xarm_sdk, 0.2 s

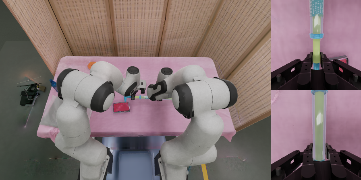R 433 -166 60, 0 1 -100, -100 -1 0, 26. L 431 26 64, 1 0 -100, -100 -1 -1, 17. Camera -147 2 1131, 51 1 -86, 4 -100 2
right.set_servo_cartesian([432.9, -166.0, 60.5, 179.8, 0.3, -89.6])
right.set_gripper_position(264)
left.set_servo_cartesian([431.3, 25.7, 64.4, -179.2, -0.2, -89.6])
left.set_gripper_position(171)

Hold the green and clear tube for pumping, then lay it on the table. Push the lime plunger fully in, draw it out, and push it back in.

right.set_servo_cartesian([433.4, -166.3, 60.1, 179.8, 0.2, -89.4])
right.set_gripper_position(2)
left.set_servo_cartesian([431.0, 56.3, 57.8, -180.0, -0.1, -89.1])
left.set_gripper_position(1)
